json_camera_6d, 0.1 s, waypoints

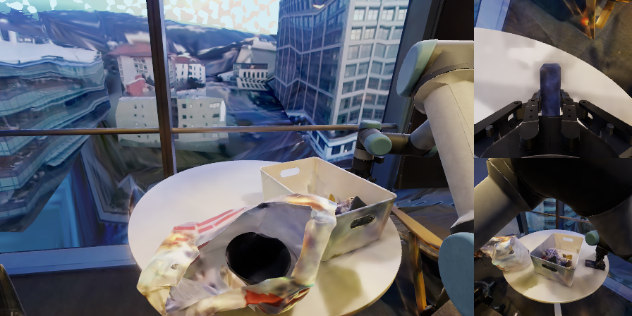R 516 142 1070, -2 94 35, 54 30 -79, 27. Camera 543, 2 -93 -36
{"arm": {"position": [0.516, 0.142, 1.070], "rotation": [0.844, -0.175, 0.507, 0.537, 0.303, -0.787], "gripper": 0.027}}

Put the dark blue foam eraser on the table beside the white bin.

{"arm": {"position": [0.515, 0.138, 1.068], "rotation": [0.841, -0.178, 0.511, 0.541, 0.307, -0.783], "gripper": 0.067}}
